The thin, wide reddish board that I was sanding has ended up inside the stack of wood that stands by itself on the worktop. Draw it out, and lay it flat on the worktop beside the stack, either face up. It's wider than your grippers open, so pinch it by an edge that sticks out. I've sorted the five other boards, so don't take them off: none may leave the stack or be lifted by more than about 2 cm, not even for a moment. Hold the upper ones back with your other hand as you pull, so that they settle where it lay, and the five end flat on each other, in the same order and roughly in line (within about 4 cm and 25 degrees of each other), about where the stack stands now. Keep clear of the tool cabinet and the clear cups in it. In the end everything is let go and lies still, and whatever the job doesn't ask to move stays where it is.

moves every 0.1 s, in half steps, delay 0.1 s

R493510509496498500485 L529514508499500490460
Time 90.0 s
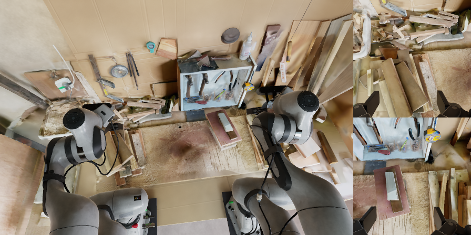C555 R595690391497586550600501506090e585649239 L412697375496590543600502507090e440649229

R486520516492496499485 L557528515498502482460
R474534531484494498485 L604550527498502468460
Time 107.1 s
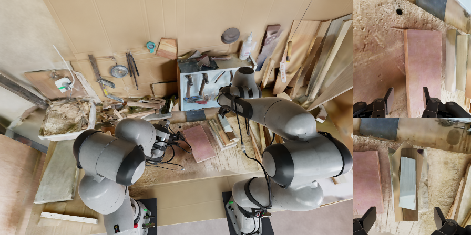C555 R573732414500600499596501528090e585622303 L500764390561577519574436522050e444625308

R507478479 L492466481
R504486480 L494494487
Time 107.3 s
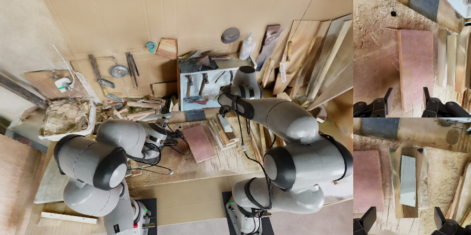C555 R573730413500600499596501528090e585622301 L500756388564574519571433522050e432623304

R504486482 L493512493499496508500
R504486482 L492518499499496510500
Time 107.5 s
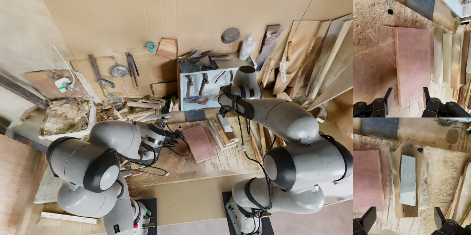C555 R573730413500600499596501528090e585622301 L500756387564574519571433522050e429623303

R504488484 L496514502499498508500
R504494486 L500512502499498506500
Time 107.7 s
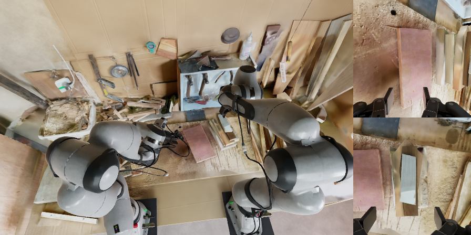C555 R573728412500600499596501528090e585622299 L499757387563575520572434523050e429623303

R503502490 L500510504
R503506494 L498510504
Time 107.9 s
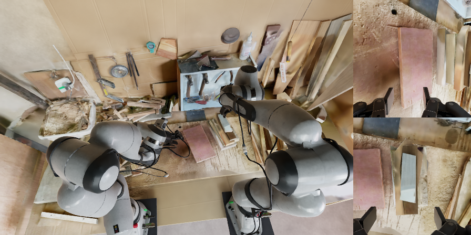C555 R573728411500600500596501529090e585622298 L499757387562576520572435523050e430623303

R500506500 L498508504
R499504506 L497506506
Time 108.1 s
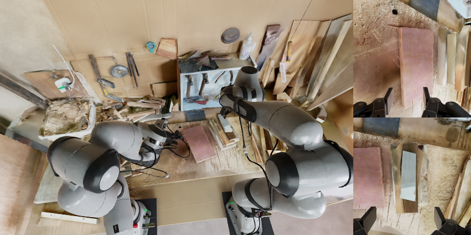C555 R574728410499600499596501529090e585622297 L499757387562576520573435523050e430623303

R499502508 L499504506
R499502508 L501500506
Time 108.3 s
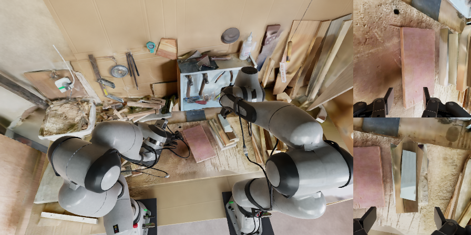C555 R574728410499600499596501529090e585622297 L499758387561577520573436523050e431623304

R499502508 L503498506
R499502508 L505496507
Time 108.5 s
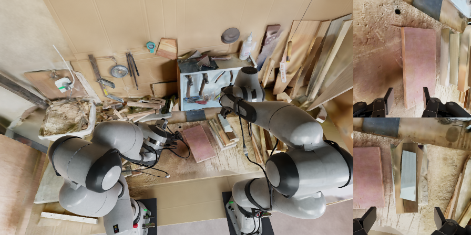C555 R574728410499600500596501529090e585622297 L498758387561577520573436523050e431623304

R499502506 L505496507
R500502504 L503496504
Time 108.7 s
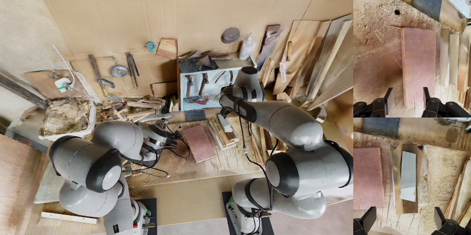C555 R574728410499600500596501529090e585622297 L499758387561577520573436523050e431623304

R500502504
R500502504
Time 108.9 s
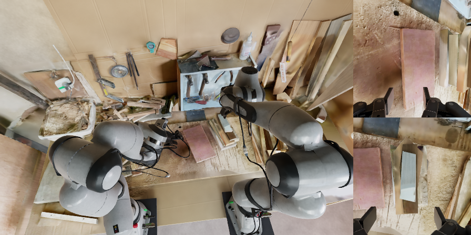C555 R574728410499600500596501529090e585622297 L499758387561577520573436523050e431623304

R500502504
R500502504
R500502504
R500502504
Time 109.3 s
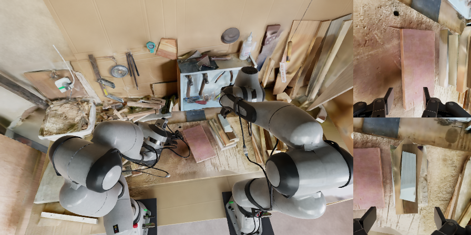C555 R574728410499600500596500529090e585622297 L499758388561577520573436523050e431623304

R498502504
hold
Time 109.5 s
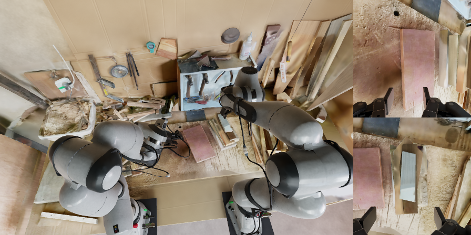C555 R574728410500600500596500529090e585622297 L499758388561577520573436523050e431623304

hold
hold
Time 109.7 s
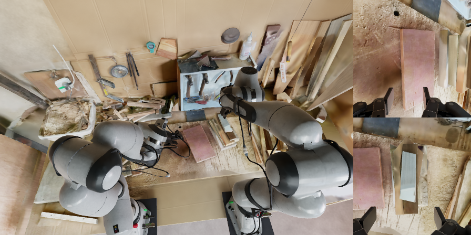C555 R574729410500600500596500529090e585622297 L499758388561577520573436523050e431623304

hold
hold
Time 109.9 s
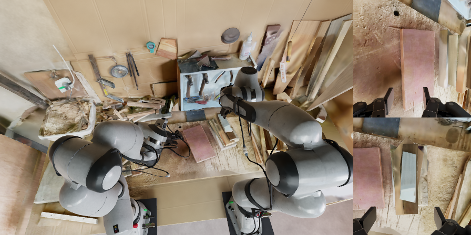C555 R574728411500600500596500529090e585622297 L499758387561577520573436523050e431623304

hold
hold
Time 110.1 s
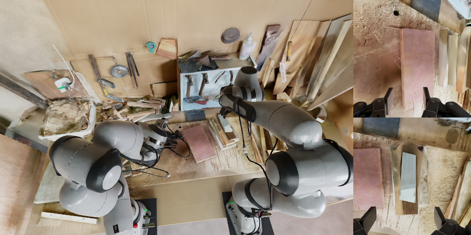C555 R574728411500600500596500529090e585622298 L499758387561577520573436523050e431623304

hold
hold
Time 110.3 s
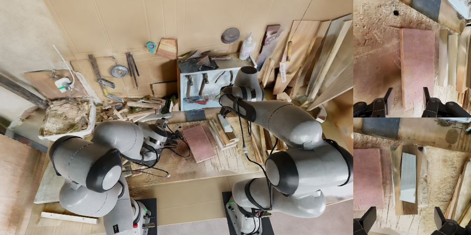C555 R574728411500600500596500529090e585622298 L499758387561577520573436523050e431623304

hold
hold
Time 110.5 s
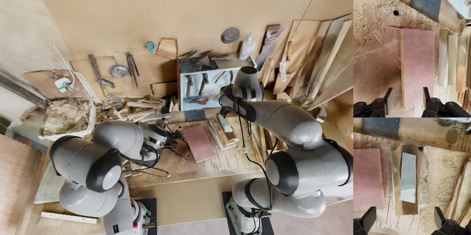C555 R574728411500600500596500529090e585622298 L499758387561577520573436523050e431623304

hold
hold
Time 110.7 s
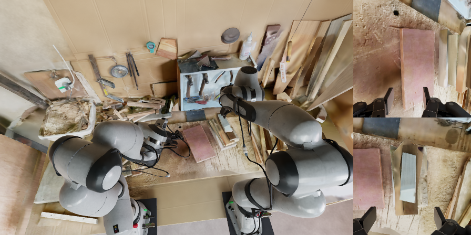C555 R574728411500600500596500529090e585622298 L499758387561577520573436523050e431623304

hold
hold
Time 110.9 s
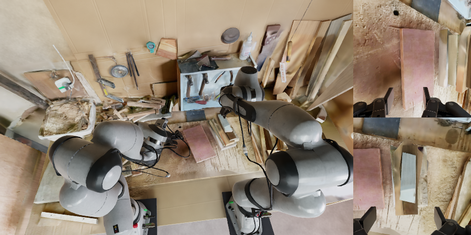C555 R574728411500600500596500529090e585622298 L499758387561577520573436523050e431623304

hold
hold
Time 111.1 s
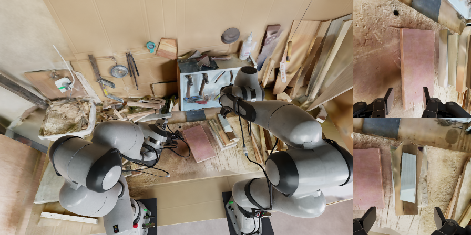C555 R574728411500600500596500529090e585622298 L499758387561577520573436523050e431623304

hold
hold
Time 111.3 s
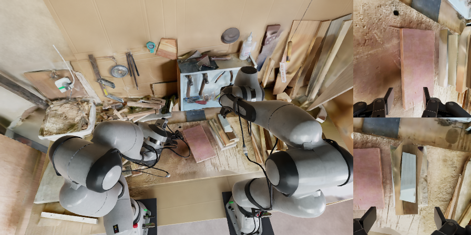C555 R574728411500600500596500529090e585622298 L499758387561577520573436523050e431623304

done
